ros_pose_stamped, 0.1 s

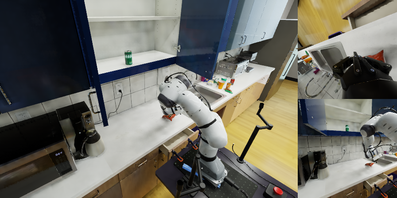R 469 -295 108, 1 -51 -86, 31 82 -48, 0. Camera -247 695 994, 67 -54 -52, -63 -78 0
pose: {position: {x: 0.4688, y: -0.2954, z: 0.1079}, orientation: {x: 0.150, y: 0.953, z: -0.258, w: 0.045}}
gripper: {position: 0.0000}

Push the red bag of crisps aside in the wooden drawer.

pose: {position: {x: 0.4863, y: -0.3048, z: 0.1147}, orientation: {x: 0.152, y: 0.950, z: -0.269, w: 0.051}}
gripper: {position: 0.0002}
